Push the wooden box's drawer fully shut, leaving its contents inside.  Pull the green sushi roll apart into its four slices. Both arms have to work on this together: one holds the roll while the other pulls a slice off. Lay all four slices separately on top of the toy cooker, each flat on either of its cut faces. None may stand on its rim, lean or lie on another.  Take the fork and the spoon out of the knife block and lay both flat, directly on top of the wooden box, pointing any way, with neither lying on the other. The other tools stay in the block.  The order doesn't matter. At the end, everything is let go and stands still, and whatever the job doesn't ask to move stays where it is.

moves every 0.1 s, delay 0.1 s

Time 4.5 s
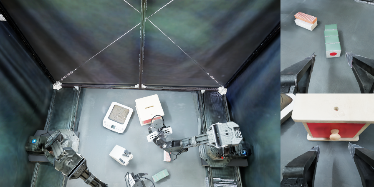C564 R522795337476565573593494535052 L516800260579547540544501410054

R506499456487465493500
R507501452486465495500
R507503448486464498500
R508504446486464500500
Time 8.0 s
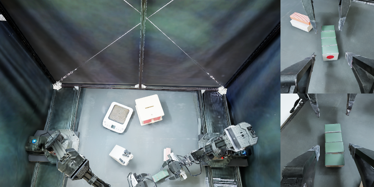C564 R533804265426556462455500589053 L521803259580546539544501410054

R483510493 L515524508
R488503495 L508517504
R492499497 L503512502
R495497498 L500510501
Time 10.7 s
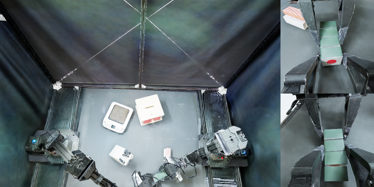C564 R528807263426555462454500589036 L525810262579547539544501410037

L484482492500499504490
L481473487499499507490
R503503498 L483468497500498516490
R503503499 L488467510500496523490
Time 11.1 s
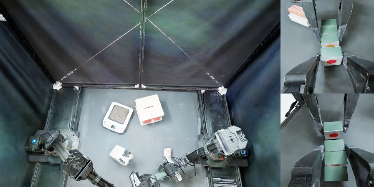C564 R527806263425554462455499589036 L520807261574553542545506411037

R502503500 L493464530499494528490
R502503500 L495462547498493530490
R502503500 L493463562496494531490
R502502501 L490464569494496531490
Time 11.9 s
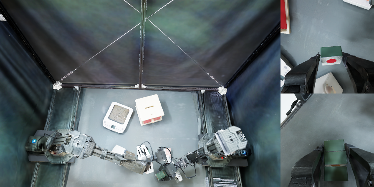C564 R528807263426555462454500589036 L509792298512590542534536413037

L466486566487493517490
L463489566487492515490
L459493565486490514490
L457496565486489513490
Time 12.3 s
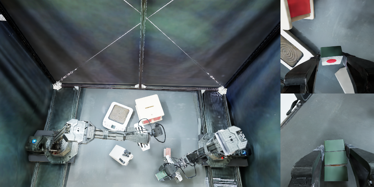C564 R528807263426555462454500589036 L496790323487595528533530411037

L456498563486489511490
L454498562487489510490
L453500560487488509490
L452502559486487508490
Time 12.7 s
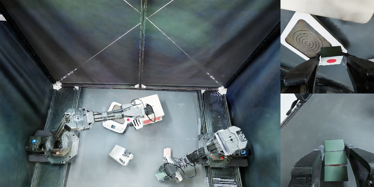C564 R528807263426555462454500589036 L481791346469595509541522412037

L455506554485487507490
L458511551485486506490
L469514538485487504490
L478516526484487502490
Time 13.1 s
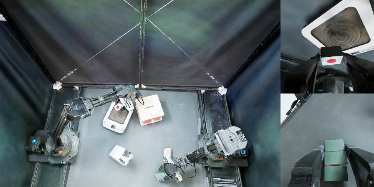C564 R528807263426555462454500589036 L464793366460591487554512417037

L491521511488491500490
L500523502492495499490
L506521498496499498490
L506517498
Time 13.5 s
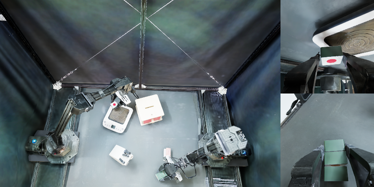C564 R528807263426555462454500589036 L459800371460587471563503423037

L505509499
L503504498
L502502497
L502502497
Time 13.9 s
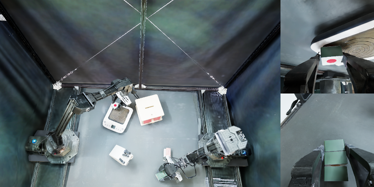C564 R528807263426555462454500589036 L460803371461587471563502423037

L502502497
L501502497
L501501498
hold
hold
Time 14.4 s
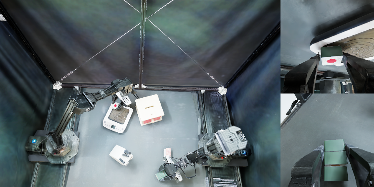C564 R528807263426555462454500589036 L460804370462587470563501422037

hold
R500500500500500500514 L500500500500500500518
R500500500500500500512 L500500500500500500518
R500500500500500500509 L500500500500500500513
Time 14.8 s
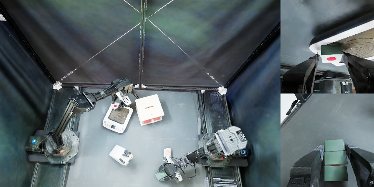C564 R528807263426555462454500589042 L460804370462587470563501422046

hold
hold
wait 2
L500492500
L500483500
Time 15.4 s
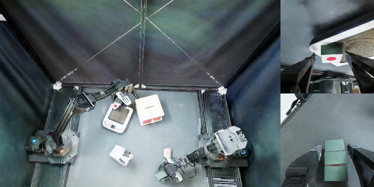C564 R528807263426555462454500589047 L460804370461587470563501422054

R505500503 L502473500505502499500
R510501505500501500500 L505466500510505498500
R514501507500502500500 L519465485516509495500
R514499506 L530471468518511494500
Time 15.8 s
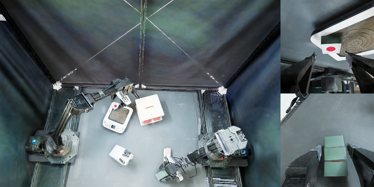C564 R530808264426556463455500589047 L460797370460588475560505420054

R510498504 L544477451519513492500
R505498501 L550480441518513490500
R502498500 L552483436517512488500
R502499500 L551485435516510486500
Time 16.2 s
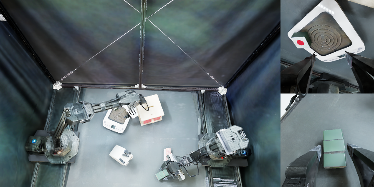C564 R532808266425556463456501590047 L475792352467594500549518414054

L550487435516509484500
R501499499 L549488434515509483500
R501499499 L548488433514509482500
L547488431513508480500
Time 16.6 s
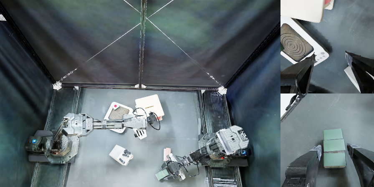C564 R532807266425555463456500590047 L492790328484596521542526413054

L548488430513507477500
R502501499 L546491429513507476500
L543495426512506474500
L540498425511506473500
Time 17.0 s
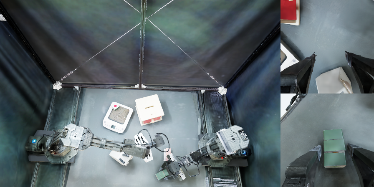C564 R532807266425555463456500590047 L507789303510593536542529414054

L534502423509505469500
L529504421508504466500
L522508427506505464500
L517512433505506464500
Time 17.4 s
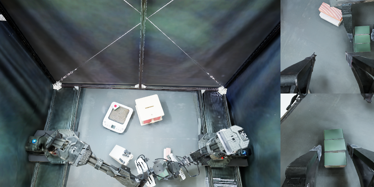C564 R533807266425555463456500590047 L518791275545578544549519415054

L515514455504507466500
L513515475504508469500
L515522497504506480500
L517529507504504491500
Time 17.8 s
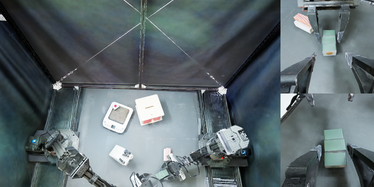C564 R533807266425555463456500590047 L522797259574553542548501412054

L518531512503502497500
L519528516
L520517514
L519510510
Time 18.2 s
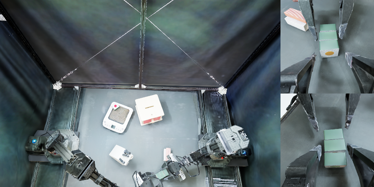C564 R533807266425555463456500590047 L526809262577549541546502411054

L513502506
L509496503
L506493502
L506493501
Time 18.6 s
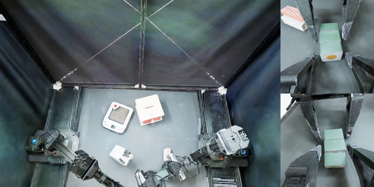C564 R533807266425555463456500590047 L529812264577549541546502411054

L505494501
L505493501
L504495502
L503496502
L502497502
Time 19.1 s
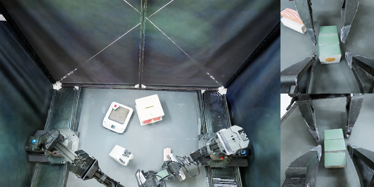C564 R533807266425555463456500590047 L530811264578548541546501411054

hold
hold
hold
R500500500500500500477 L500499499500500500471
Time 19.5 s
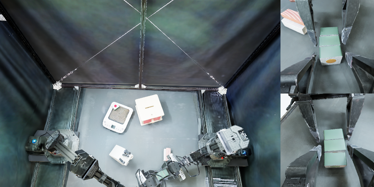C564 R533807266425555463456500590047 L530811264578548541546501411054

R499500500500501500477 L500499499500500500471
R500500500500500500486 L500499499500500499483
R499499500500500500488 L500499499500500500488
R499500501500500500488 L500499499500500500488
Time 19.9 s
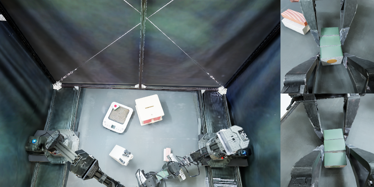C564 R533807265425555463456500590037 L530811264578547541546501411037

R499500500500500500488 L500499499500500500488
L494499496
L489498494
L479491489
L471483484500500502490
R501501498 L473479487499499513490
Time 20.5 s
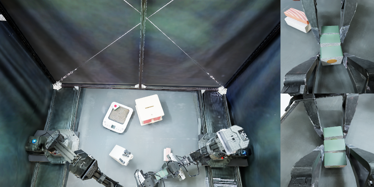C564 R532807266425555464457500590037 L527810264577547542547501412037

L480479496498497523490
L488475516497495528490
L494469530496494529490
L496464547495496531490
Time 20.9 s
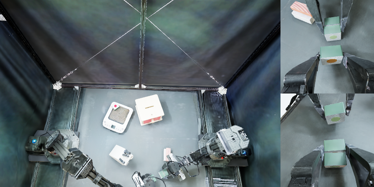C564 R532807266425555464456500590037 L520804263560566544546517413037

L494462556494498533490
L488464565490498531490
L482469569486497529490
L473477568483495524490
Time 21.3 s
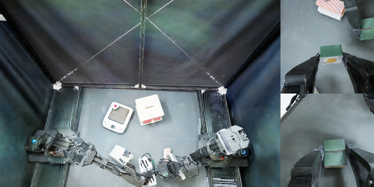C564 R532807266425555463456500590037 L516794284526587541537531412037

L466483566483493521490
L458489562483491518490
L451495560484489517490
L446499557485488516490
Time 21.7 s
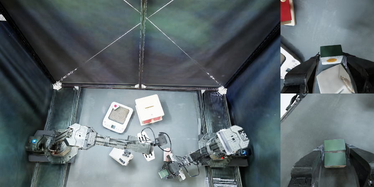C564 R532807266425555463456500590037 L504789308497597525537524410037

L444501555485488515490
L442503552485487514490
L440505551486487513490
L439506549486486511490
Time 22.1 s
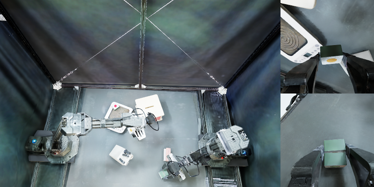C564 R532807266425555463456500590037 L485789329476597506547517413037

L438508547486485510490
L440510542486483509490
L444512538486483507490
L457515526486483505490
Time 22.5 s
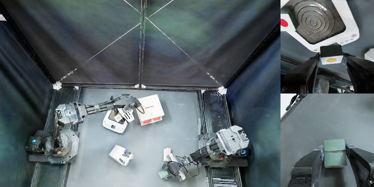C564 R532807266425555463456500590037 L464791347465593486561511421037

L468518517486483503490
L483524505488488501490
L493531497491492501490
L499529493494497500490
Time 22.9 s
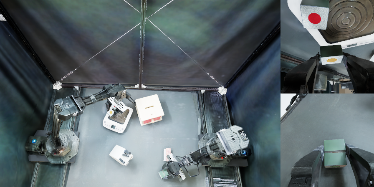C564 R532807266425555463456500590037 L454796355467589468574504433037

L500524493496499500490
L499516494
L498510495
L498508495
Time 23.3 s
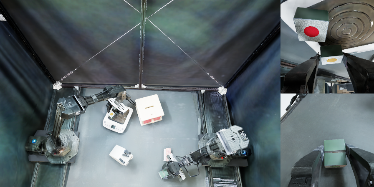C564 R532807266425555463456500590037 L455802354468588466575502434037

L498507495
L497507495
L497507495
L498505496
L499503498
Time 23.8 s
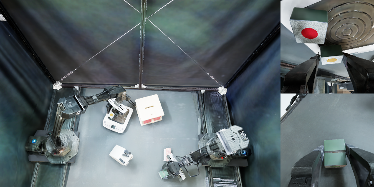C564 R532807266425555463456500590037 L454803353468588465575501434037

hold
hold
hold
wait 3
R501500500500500500514 L500500500500500500518
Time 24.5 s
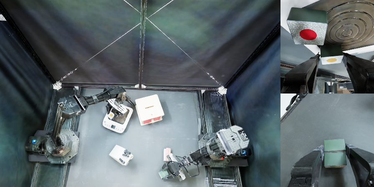C564 R532807266425555463456500590037 L454803353467587464575501434037

R501500501500500500512 L500500500500500500518
R500500500500500500508 L500500500500500500512
hold
hold
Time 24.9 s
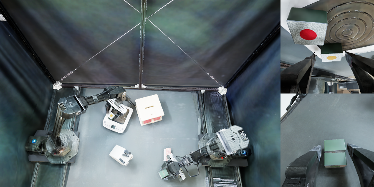C564 R532807266425555463456500590047 L454803353467587464575501434053

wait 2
L500491500
L500483500
R506500503 L502474500505503499500
R511500505 L506466501510507497500
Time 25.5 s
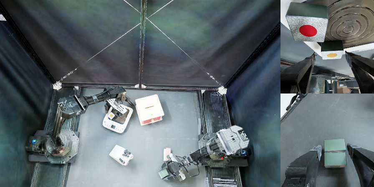C564 R532807266425555463456500590047 L453802352466586463575502434053

R514500507500501500500 L523466488515512494500
R514498507 L539471472518516492500
R509498505 L556476457519517488500
R505498503 L565479449519517485500
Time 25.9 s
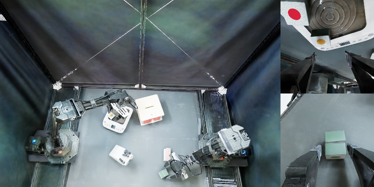C564 R537808267425556464456500590047 L460794347466592482566509425053

R502498502 L568481446517515483500
R501498502 L567483444516514482500
R501499502 L566485443516513481500
R501499502 L566487441515512480500
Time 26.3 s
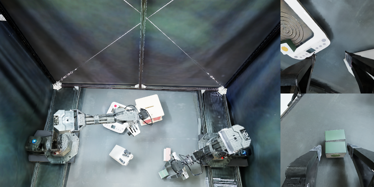C564 R537807267425555464457500590047 L482790328482598506553514416053

L564491437515511479500
L562492436515511478500
L559494432515510476500
L556495430515509475500
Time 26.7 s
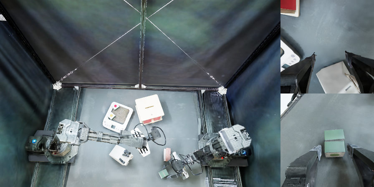C564 R537807268425555464457500590047 L503789306507597524546518413053

L550499426514507472500
L546503423513506469500
L540507424511505465500
L535511425509505463500
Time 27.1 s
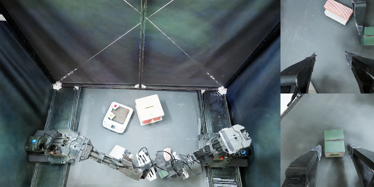C564 R537807268425555464457500590047 L519792281539584539548517414053

L528513442507506464500
L521515457507508466500
L518518483506506475500
L517521501506505484500
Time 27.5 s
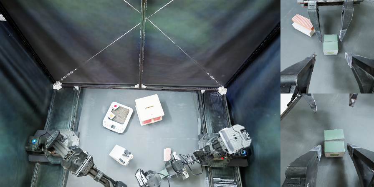C564 R537807268425555464457500590047 L527799262571557541549502413053

L517522511504503492500
L518523514502502496500
L517516513
L518508509
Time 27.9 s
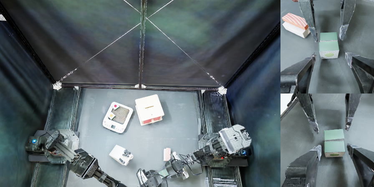C564 R537807268425555464457500590047 L532810265577549541546502411053

L514498502500501497500
L509493498500501497500
L506490497500500497500
L506489496499500497500
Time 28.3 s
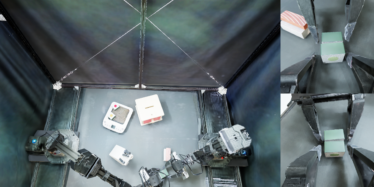C564 R537807268425555464457500590047 L534813267577549541546503411053

L505489497499500497500
L505490497499500497500
L504491497
L503493498
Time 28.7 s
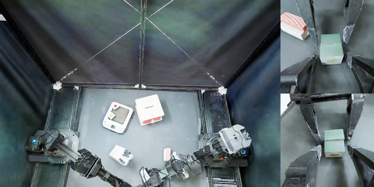C564 R537807268425555464457500590047 L535812267577548541546502411053

L501495498
L501496499
L501496499
L501496499
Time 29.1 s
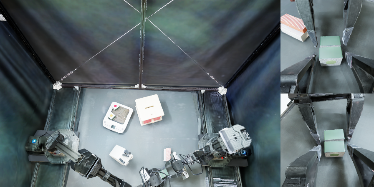C564 R537807268425555464457500590047 L536811267578548541546501411053

L500498499
L500498499
L500498499
L500498500
L500498499
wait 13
L498501500500501500500
L497501500
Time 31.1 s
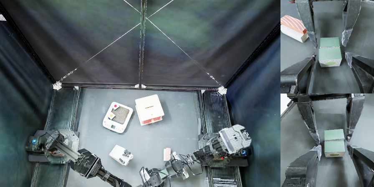C564 R537807268425555464457500590047 L536811267578547541546501411053

L497500500
hold
hold
L499501499
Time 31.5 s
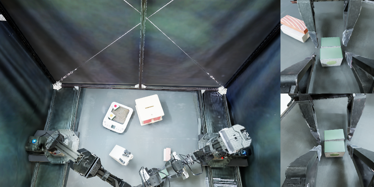C564 R537807268425555464457500590047 L535810267578547540546500411053

hold
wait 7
R500501500500501500477 L500500500500501500471
R500500500500501500477 L500500500500501500471
R500500499500500500486 L500500500500500500483
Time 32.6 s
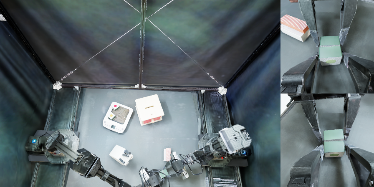C564 R537807268425555464457500590037 L535811267579547540545501411040

R500501501500500500489 L501500499500500500488
R499500501500500500489 L500501499500500500488
R500500501500500500489 L500499500500500500488
L494498497
